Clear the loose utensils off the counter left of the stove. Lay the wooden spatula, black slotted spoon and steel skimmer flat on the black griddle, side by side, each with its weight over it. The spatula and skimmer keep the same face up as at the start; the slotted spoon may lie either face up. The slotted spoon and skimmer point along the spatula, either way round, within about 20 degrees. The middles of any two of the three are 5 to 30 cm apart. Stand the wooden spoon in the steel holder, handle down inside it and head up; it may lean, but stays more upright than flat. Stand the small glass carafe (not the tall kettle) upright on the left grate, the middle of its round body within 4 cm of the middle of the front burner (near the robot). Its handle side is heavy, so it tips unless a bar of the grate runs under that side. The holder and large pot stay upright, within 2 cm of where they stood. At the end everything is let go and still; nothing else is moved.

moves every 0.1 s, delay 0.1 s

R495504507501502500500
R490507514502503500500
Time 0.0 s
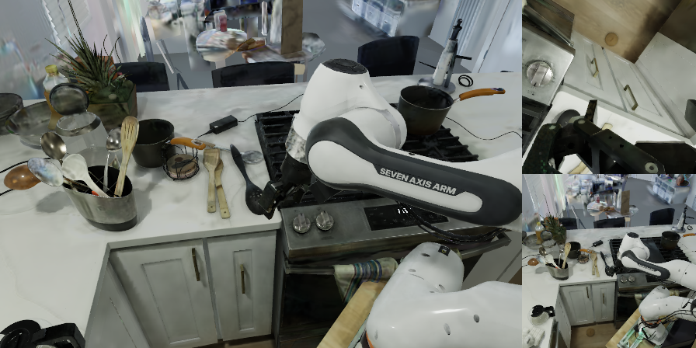C541 R509639378476597505426485434085e613586293

R483512524504506500500
R478516532505508500500
R476519538506509499500
R476521541507510499500
R476520542507510499500
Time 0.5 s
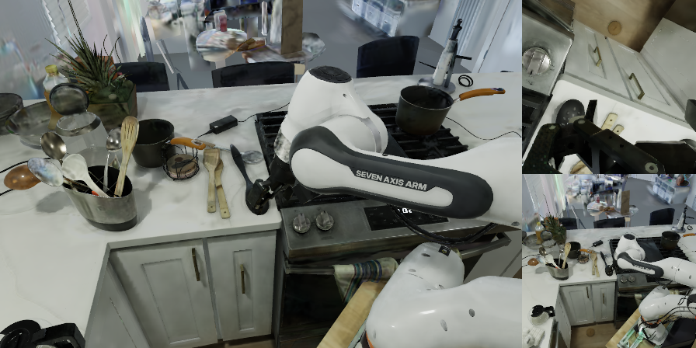C541 R503643385474596510423486438085e608582296

R476520542507510499500
R476519541507510499500
R476518541507510499500
R475517542507510499500
R474515542506510499500
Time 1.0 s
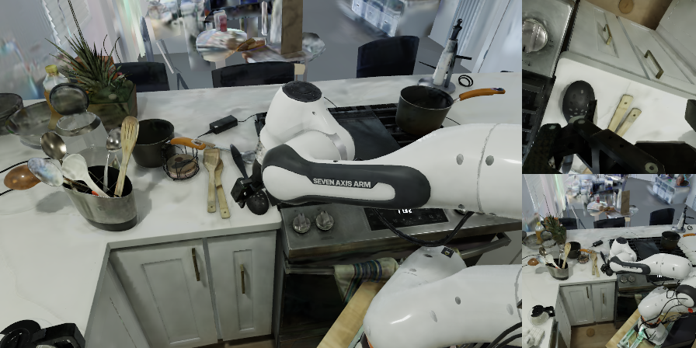C541 R494652399476595521416491447085e594573303

R473515543506510499500
R472515544506510499500
R471515544506510500500
R471516544506510500500
R470516544506510500500
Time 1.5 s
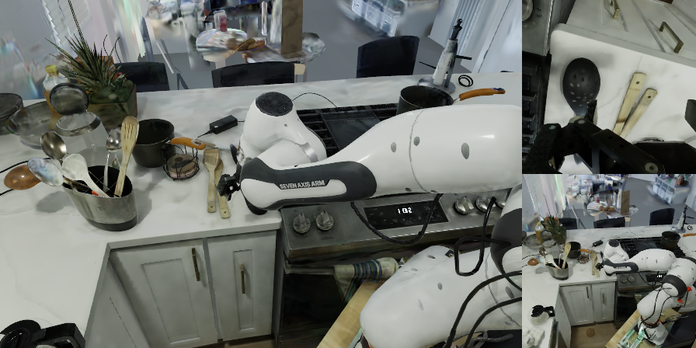C541 R486658411479593530410494456085e582567311

R470516543506510500500
R469516543506510500500
R469516543506509501500
R469516543506509501500
R469516544506509502500
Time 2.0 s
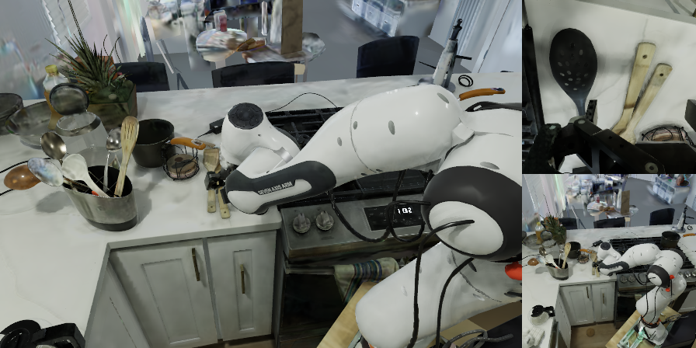C541 R476665426485590540405499467085e566565325

R468516544506509502500
R468516543506509502500
R467516543506509502500
R469515540505509503500
R475511533503507502500
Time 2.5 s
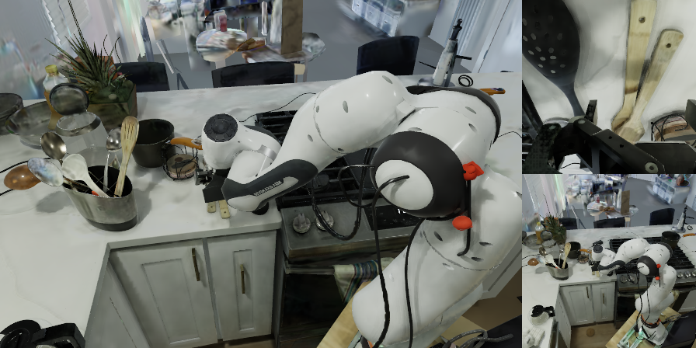C541 R467672439490586549402501478085e556566341

R479509529503506502500
R483506526503506500500
R486504523503506500500
R488503520503505499500
R489502516502504499500
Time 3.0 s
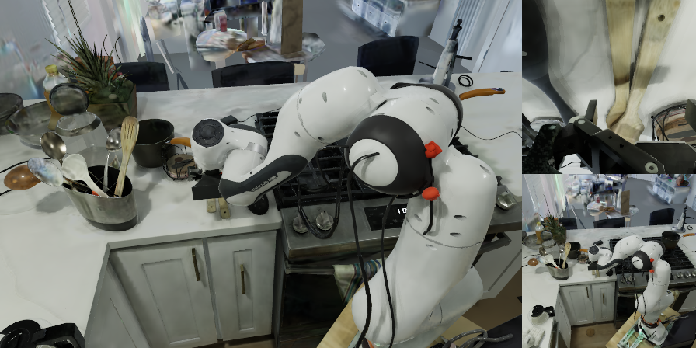C541 R461677448491585553401499484085e552570353

R490501513502504499500
R491500512502504499500
R492500511502504499500
R493500511503503499500
R494500510502503499500
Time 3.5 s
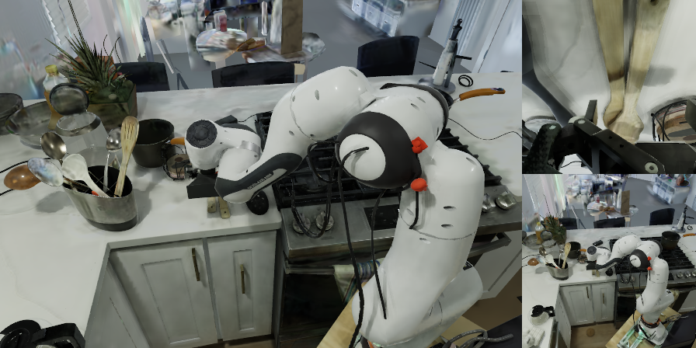C541 R458678452492584554401499487085e549572357

R496499509502503499500
R498498507502502499500
R499497506
R500496505
R500496505
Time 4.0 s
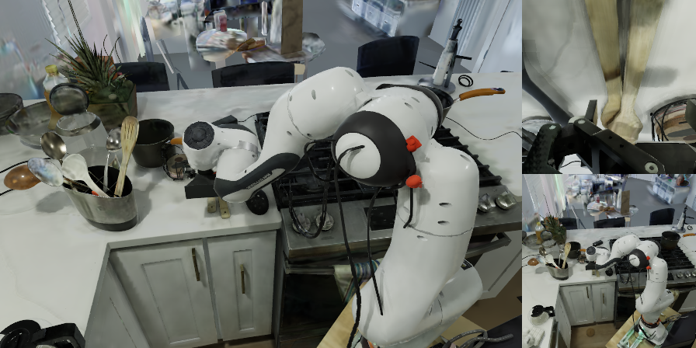C541 R457679453492583555401499488085e549573359

R499496505
R499497504
R499498502
hold
hold
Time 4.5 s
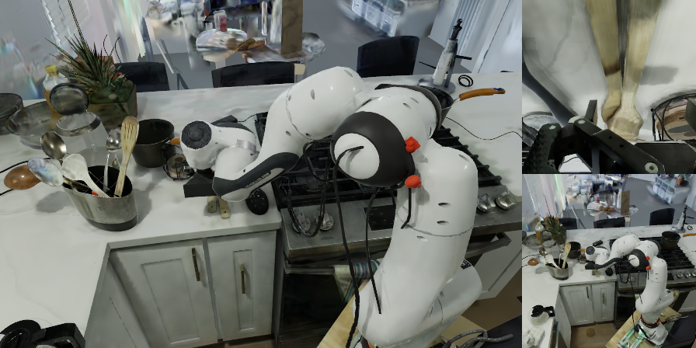C541 R457678454493583556401500489085e548573359

hold
hold
R501506503499500500460
R501512507499500500460
R500517510499500500460
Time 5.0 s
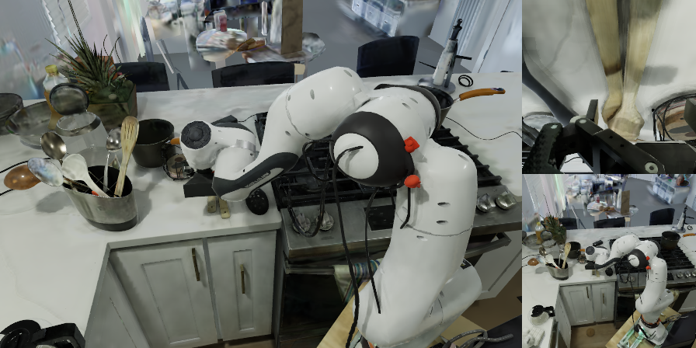C541 R457679454494583556401500489078e548573360

R499518511500500500467
R497517509500500500477
R495513508500499501486
R495509505499499501495
R495507505
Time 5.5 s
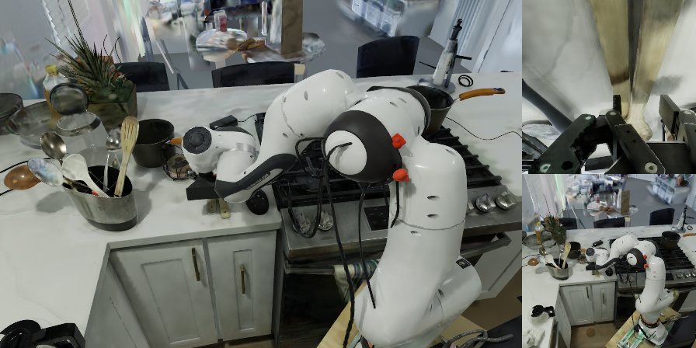C541 R458685458496583556400502490040e546576364

R496506505
R496507505
R496506504
R496504502
R495501501
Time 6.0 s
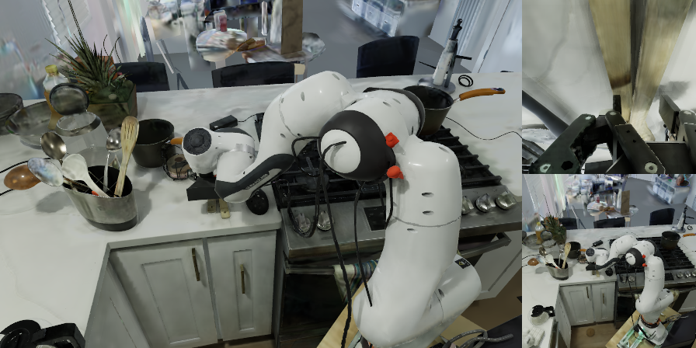C541 R458687460497583555400502490040e545577366

R496500500
R496499500
R497500499
R497500499
R497500499
hold
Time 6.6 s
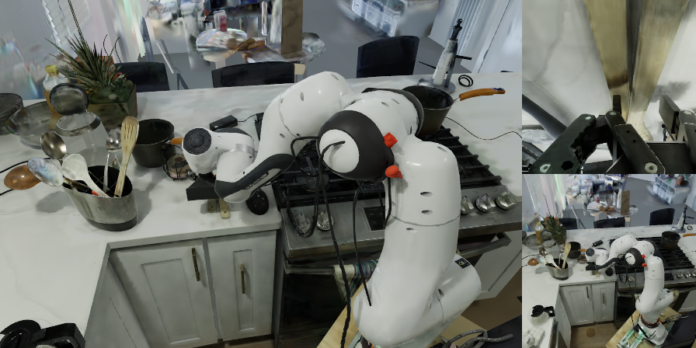C541 R457687460496583555401502490040e545578366

R500501499500500501460
R501500499500500501460
R501501499500500500463
R501501499500500500472
R501501498500500500481
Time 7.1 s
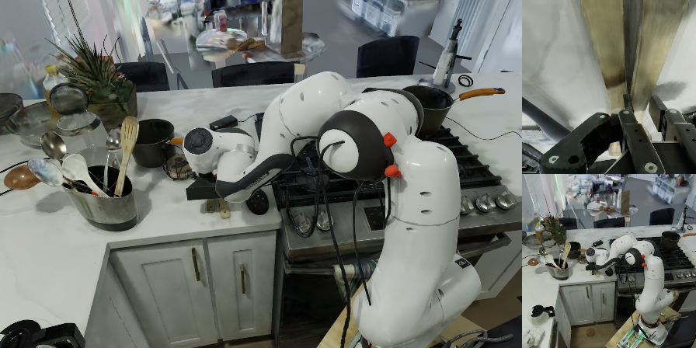C541 R456687460494583555401500489020e545578367

R501501498500500500481
R501501498500500500481
R501501498
R502501498
R502501498
R502501498
R502501498
R502501498
R502501498
R502501499
R502501499
R501501499
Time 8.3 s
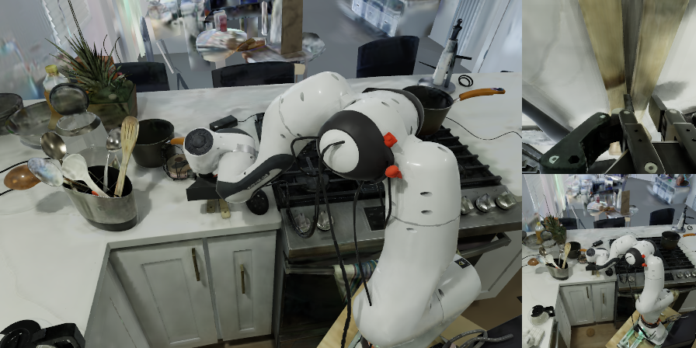C541 R456687460494583556401500489020e545578366

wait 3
R502492497
R504483493
R507470488
R509458485
R517451488
R526449490
R537459498
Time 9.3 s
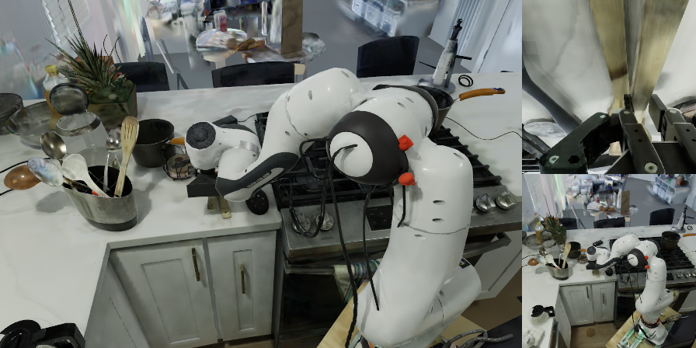C541 R459680456494583555400499490020e548573360

R545470504
R548480510
R547487513
R546489515499497500490
R544489515
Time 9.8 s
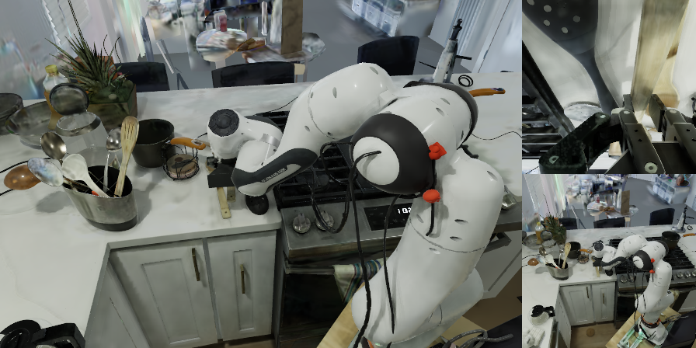C541 R476673458496584555400500491020e555569351

R543488516
R542487516
R542488516
R542488516
R542488516501497500490
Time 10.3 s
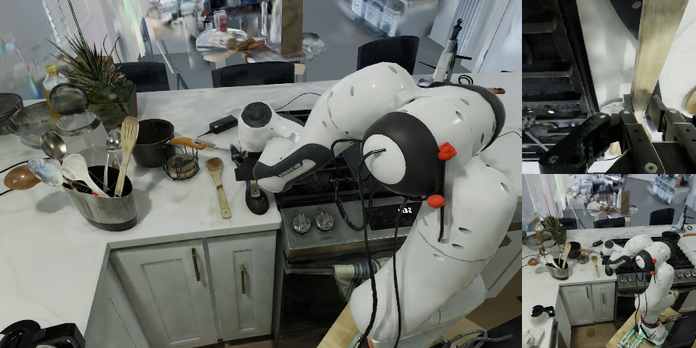C541 R493674463495584553400500491020e559567347

R542488516501497500490
R542487517501497500490
R542487517501497500490
R542487518501497500490
R542488518501497499490
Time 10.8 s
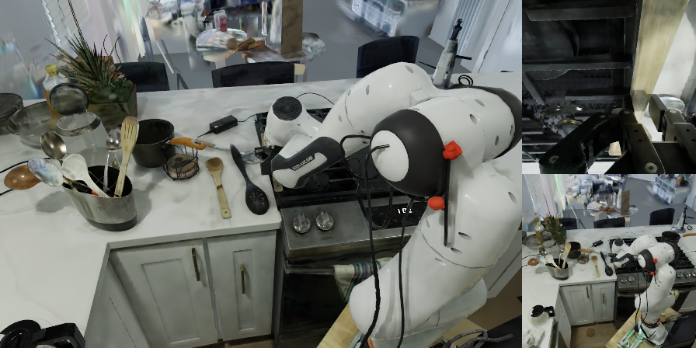C541 R511673468495585552400499491020e563566345

R542488518502497499490
R542489518502497499490
R542489519502497500490
R542489519501497500490
R542488520501496499490
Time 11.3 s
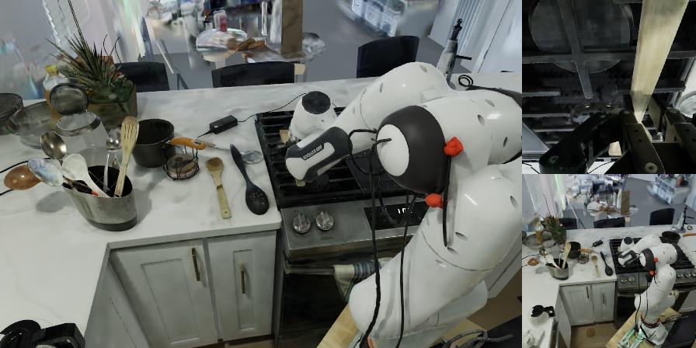C541 R528673473495586552400499491020e565566345

R541488520502496499490
R540488520502496499490
R539490520502496499490
R539490521501496499490
R538491522501496499490
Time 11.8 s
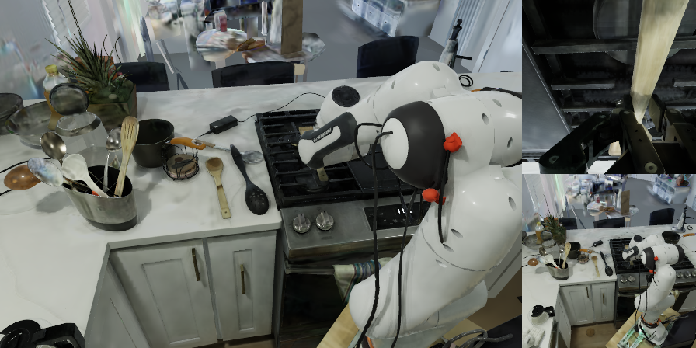C541 R546672478495586551400499490020e568566345

R538491524501496499490
R537491526501496499490
R536492528501496499490
R536492529500496499490
R537493529500496499490
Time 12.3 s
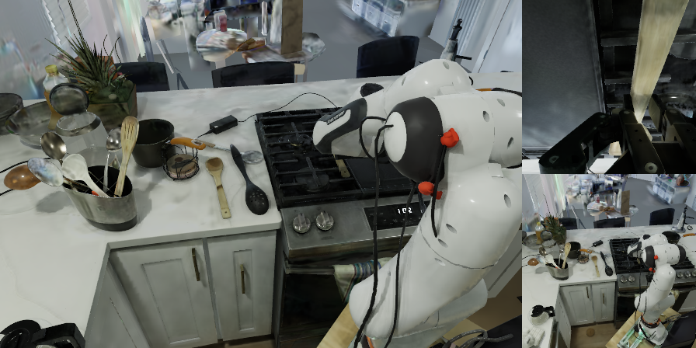C541 R563672482494586551400499490020e569566347

R538493529499496499490
R539493529499496499490
R540492530499496499490
R541493530500496499490
R541494530500496500490
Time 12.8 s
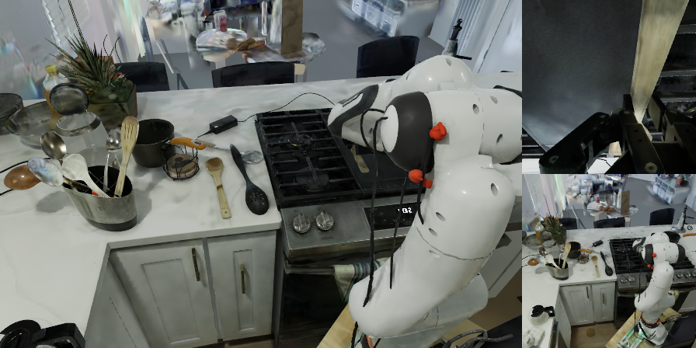C541 R580672487495586551400500490020e570567352

R539500530499496500490
R535504529499495500490
R525504526500495500490
R516508523500495500490
R510510521500496500490
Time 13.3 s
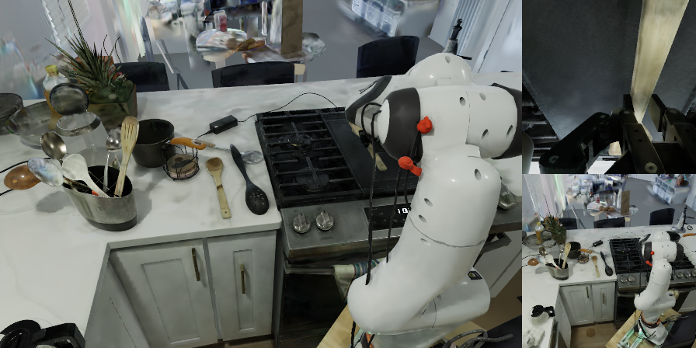C541 R595674492495586550400500490020e571569359

R506510519500496500490
R505508519501496500490
R504505519502496500490
R503503518502496500490
R501502518502496500490
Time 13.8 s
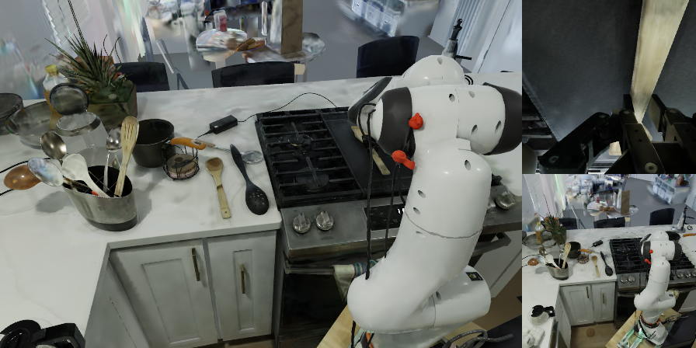C541 R598680493495587549401500490020e571571364

R501502518502496500490
R500502518503496500490
R500501518503496500490
R500499518503497500490
R499498517502497500490
